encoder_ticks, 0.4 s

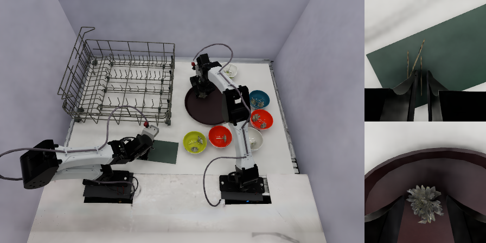R joints 20 142 122 -52 -1 -3, 484 -128 20, 28 11 -95, 38 -92 0, 64. L joints -61 60 17 -12 -22 -27, 147 134 21, 59 -30 -75, -46 -89 0, 13. Camera -199 -21 976, 47 0 -88, 4 -100 2
2272,3661,3430,1459,2041,2013,64,1354,2726,2242,1915,1792,1746,13

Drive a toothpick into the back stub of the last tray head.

2273,3661,3431,1459,2042,2012,50,1353,2725,2237,1914,1790,1747,0
